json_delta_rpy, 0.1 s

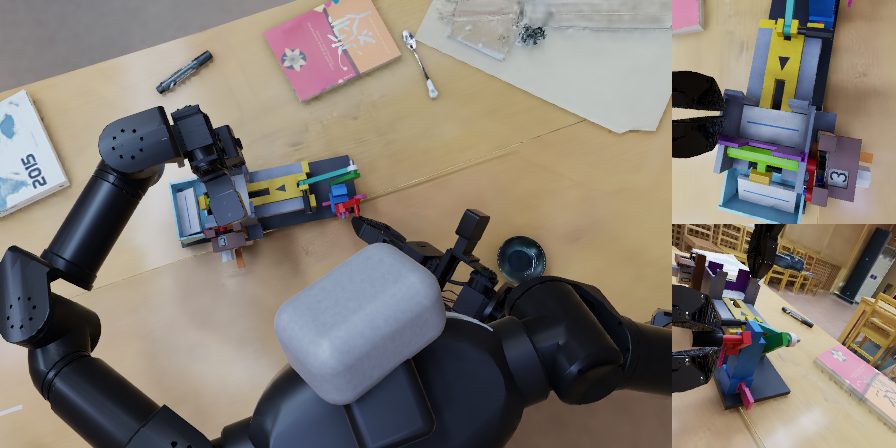R 281 -92 114, 78 45 -43, -9 -59 -80, 15. L 455 90 134, 5 -8 -100, 0 100 -8, 3. Camera 96 24 1403, 15 -6 -99, -35 -94 0

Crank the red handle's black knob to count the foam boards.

{"right": {"position": {"x": 0.5, "y": 3.7, "z": 1.0}, "grip": 0.00}}
